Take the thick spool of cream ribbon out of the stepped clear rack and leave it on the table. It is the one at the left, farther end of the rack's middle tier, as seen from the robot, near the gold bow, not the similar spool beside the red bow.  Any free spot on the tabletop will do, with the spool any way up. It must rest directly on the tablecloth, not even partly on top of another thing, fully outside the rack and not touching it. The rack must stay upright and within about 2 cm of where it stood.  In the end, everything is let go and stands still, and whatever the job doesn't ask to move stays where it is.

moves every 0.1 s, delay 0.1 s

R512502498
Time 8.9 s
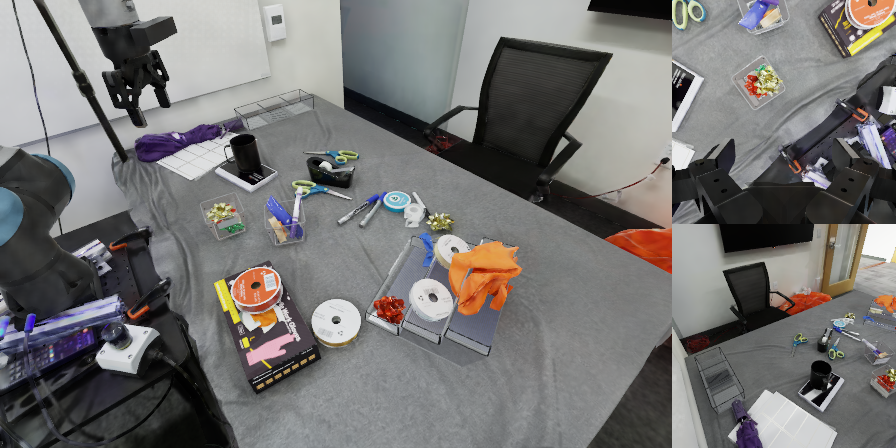C543 R405571406498600500488499401085

R525504495
R544508491500501499500
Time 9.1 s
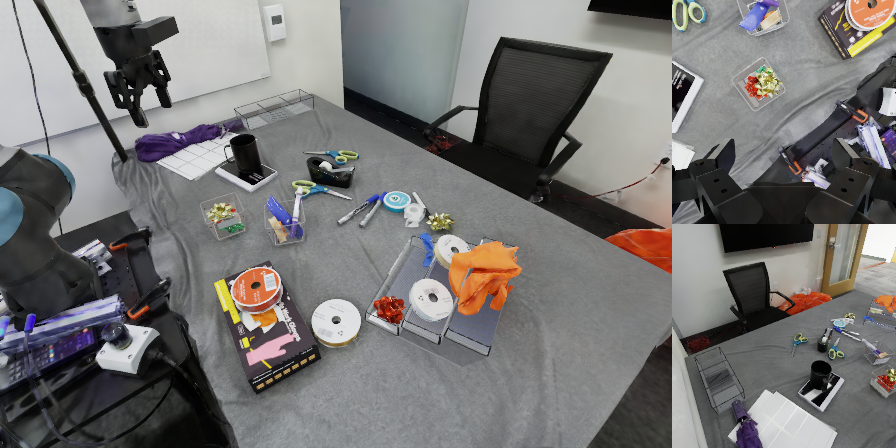C543 R409572406499600500488500401085

R554510489499502497500
R565513487498504495500
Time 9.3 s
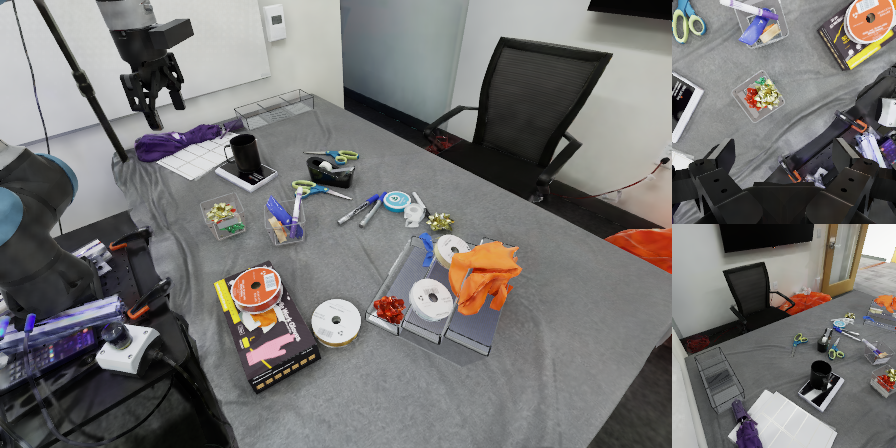C543 R416573405500600500488500401085

R569514486497505494500
R571516486497506493500
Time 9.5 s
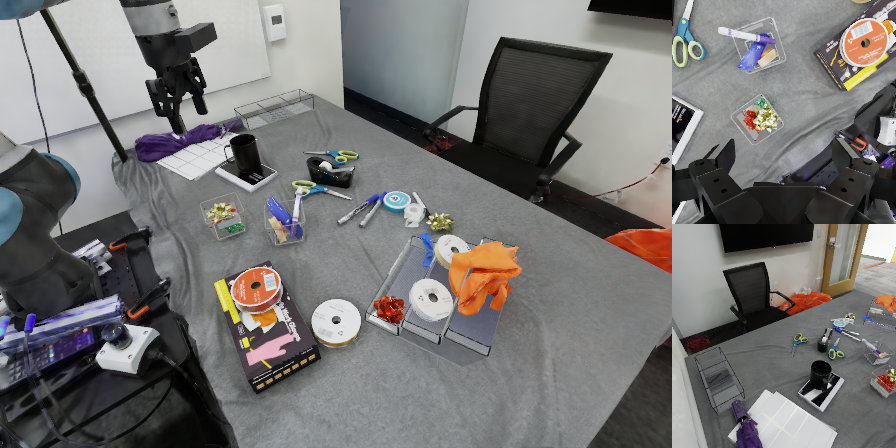C543 R428575402503600498485499401085

R571517486497507493500
R571518486497508492500
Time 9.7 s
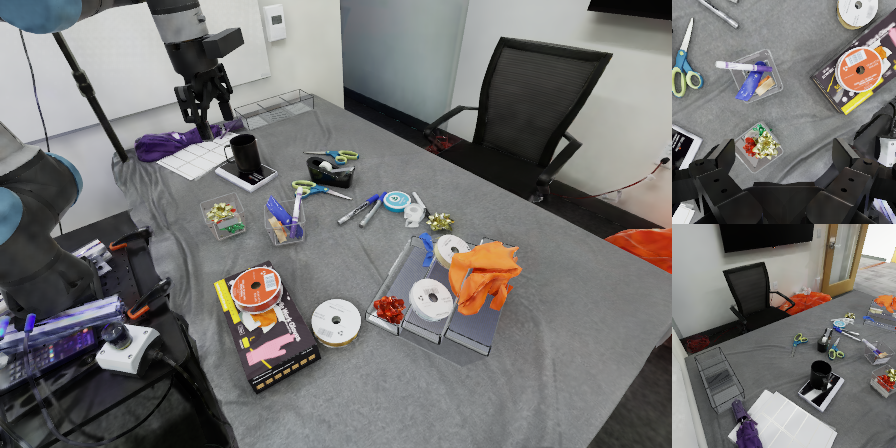C543 R441578400508600496481498402085

R571519486497508491500
R570519486497508490500
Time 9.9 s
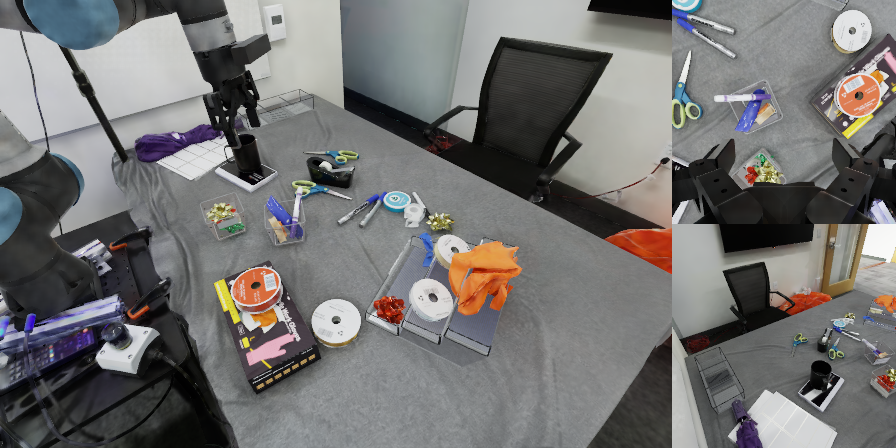C543 R454581398513599494476497403085

R570520486497508490500
R570521486497509490500
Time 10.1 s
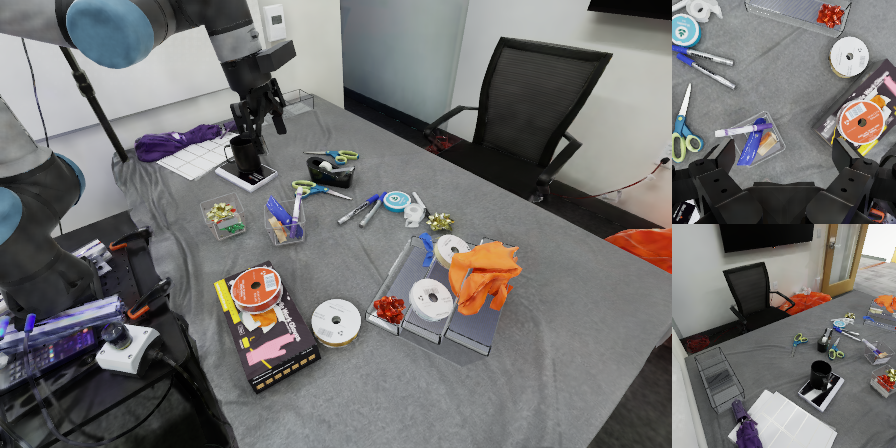C543 R467584395519598491471497404085

R570523486496509490500
R569524486496509491500
